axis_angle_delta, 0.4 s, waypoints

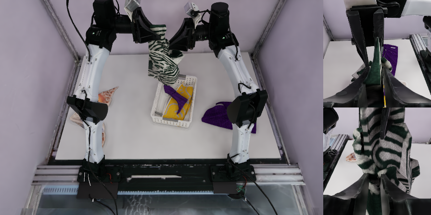R 412 -28 419, -11 99 -1, 99 11 -2, 12. L 406 19 472, -4 -100 0, -100 4 2, 17. Camera -182 -7 953, 50 2 -87, 0 -100 -3

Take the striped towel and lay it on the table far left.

right position: -0.1 0.1 0.0; rotation: 0.28 -0.91 0.31 0.1; gripper: 4.0
left position: 0.2 0.0 0.0; rotation: 0.02 -0.23 0.97 0.7; gripper: 0.0
